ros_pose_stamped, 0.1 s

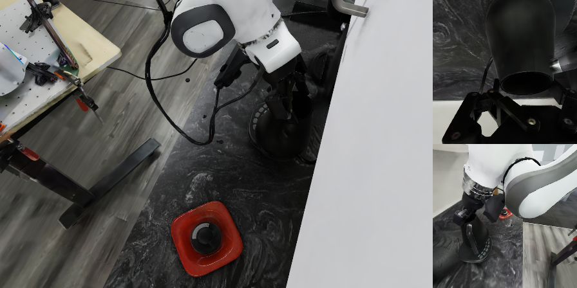R 747 402 193, 55 16 -82, -28 96 0, 80. Camera 844 22 714, -30 33 -90, 75 66 -1
pose: {position: {x: 0.7468, y: 0.4022, z: 0.1930}, orientation: {x: -0.137, y: 0.944, z: 0.043, w: 0.299}}
gripper: {position: 0.0800}

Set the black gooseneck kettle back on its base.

pose: {position: {x: 0.7456, y: 0.4002, z: 0.2070}, orientation: {x: -0.133, y: 0.943, z: 0.045, w: 0.301}}
gripper: {position: 0.0401}
